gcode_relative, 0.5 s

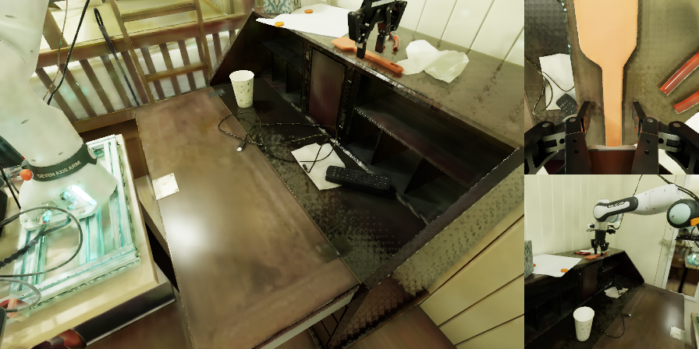R 746 -161 275, 3 -3 -100, 100 -6 3, 51. Camera 230 -622 534, 28 64 -72, 89 -46 -7

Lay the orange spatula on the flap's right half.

G91 G1 X-1.9 Y0.8 Z0.5 A0.0 B0.0 C0.0 S0.1
